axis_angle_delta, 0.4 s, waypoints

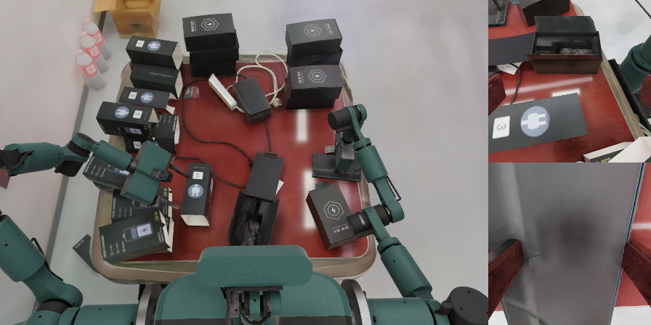R 550 -320 24, -6 2 -100, 99 -13 -6, 61. L 359 186 247, -20 -74 -64, -96 27 0, 86. Camera -38 11 1183, 46 0 -89, -2 -100 -1

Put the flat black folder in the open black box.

right position: 0.1 0.0 0.0; rotation: -0.89 0.46 0.04 0.4; gripper: 5.0
left position: 0.0 -0.1 0.0; gripper: 8.6
